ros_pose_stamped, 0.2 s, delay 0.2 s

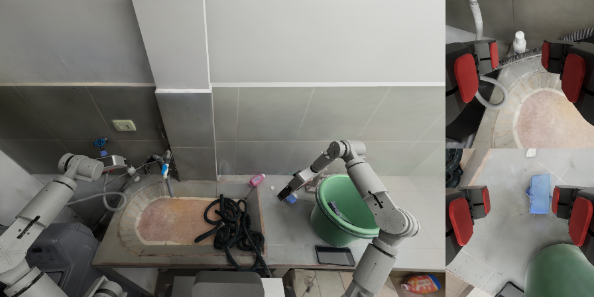R 568 -345 143, 20 14 -97, 56 -83 0, 106. L 624 605 283, 60 18 -78, 27 -96 -1, 81. Camera -46 2 1109, 70 3 -71, 2 -100 -2
right_pose: {position: {x: 0.5679, y: -0.3450, z: 0.1426}, orientation: {x: -0.948, y: -0.293, z: -0.115, w: 0.037}}
right_gripper: {position: 0.1060}
left_pose: {position: {x: 0.6237, y: 0.6045, z: 0.2832}, orientation: {x: -0.935, y: -0.130, z: -0.328, w: 0.048}}
left_gripper: {position: 0.0808}

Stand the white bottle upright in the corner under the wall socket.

right_pose: {position: {x: 0.5679, y: -0.3450, z: 0.1428}, orientation: {x: -0.948, y: -0.293, z: -0.115, w: 0.036}}
right_gripper: {position: 0.1059}
left_gripper: {position: 0.0831}
